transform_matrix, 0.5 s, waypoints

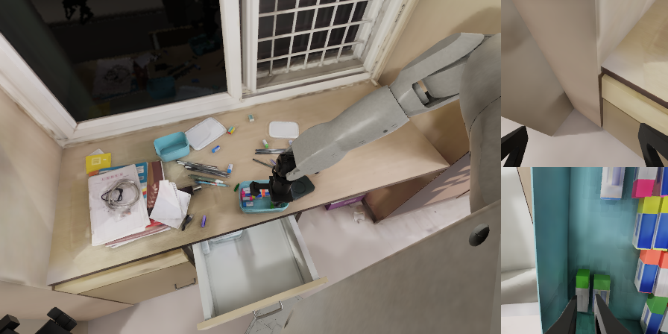R 313 -387 41, 3 16 -99, 62 -78 -11, 14. L 607 271 153, 80 5 -60, -3 -99 -12, 89. Base. Head -57 58. Camera 183 -18 866, 29 -45 -84, -84 -55 0
right matrix: 0.783 0.621 0.029 0.313 0.610 -0.776 0.164 -0.387 0.125 -0.110 -0.986 0.041; gripper: 0.014
left matrix: 0.604 -0.027 0.796 0.607 -0.112 -0.992 0.052 0.271 0.789 -0.121 -0.603 0.153; gripper: 0.089
base: 0.000 0.000 0.000
head: -0.990 1.004

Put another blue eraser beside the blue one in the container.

right matrix: 0.693 0.721 0.014 0.337 0.709 -0.685 0.169 -0.393 0.131 -0.107 -0.986 0.087; gripper: 0.035
left matrix: 0.608 -0.027 0.793 0.607 -0.112 -0.992 0.051 0.271 0.786 -0.120 -0.607 0.154
